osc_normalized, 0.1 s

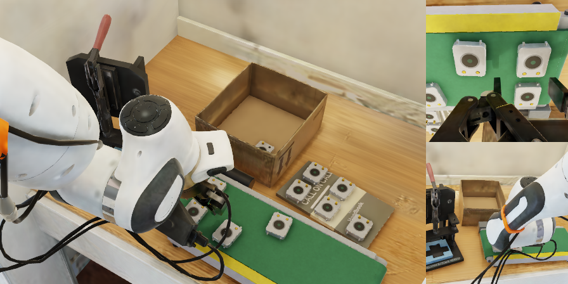R 606 -10 95, 33 1 -94, -3 100 0, 58. Camera 149 -369 899, 54 40 -74, 59 -81 0

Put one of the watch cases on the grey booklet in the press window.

[0.093, -0.141, -0.005, -0.001, 0.000, -0.006, -0.55]
